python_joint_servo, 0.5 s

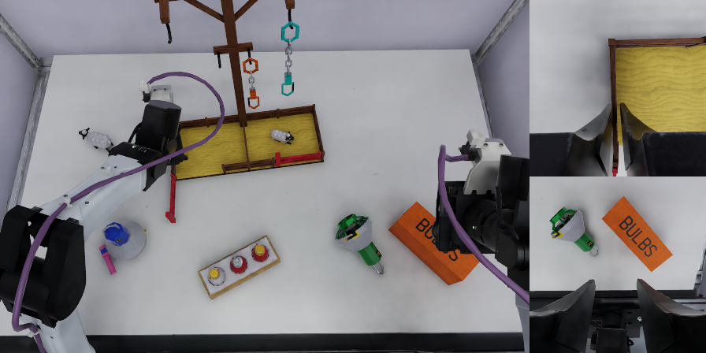R joints -6 68 79 -72 -3 -5, 235 -322 249, 49 1 -87, 1 -100 0, 48. L joints -18 118 79 -12 -16 -20, 478 193 43, 65 9 -75, 13 -99 -1, 9. Camera 68 -35 899, 37 2 -93, 0 -100 -2
right.servo_j([-0.100, 1.179, 1.378, -1.263, -0.052, -0.083])
right.gripper.move(0.048)
left.servo_j([-0.322, 2.058, 1.370, -0.209, -0.284, -0.343])
left.gripper.move(0.009)

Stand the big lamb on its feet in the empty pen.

left.servo_j([-0.323, 2.056, 1.368, -0.215, -0.277, -0.345])
left.gripper.move(0.040)
